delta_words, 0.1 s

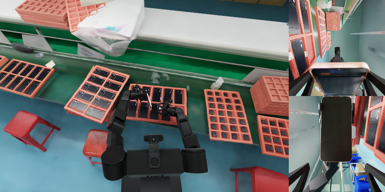R 89 1120 611, -96 0 27, 0 100 0, 97. L 3 1119 735, 100 0 -1, 0 -100 -1, 76. Camera 1312, -1 84 54, 100 2 0

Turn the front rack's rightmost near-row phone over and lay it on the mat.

R left 12 up 1 away 5 tipaway 0 open 2 L right 0 close 40
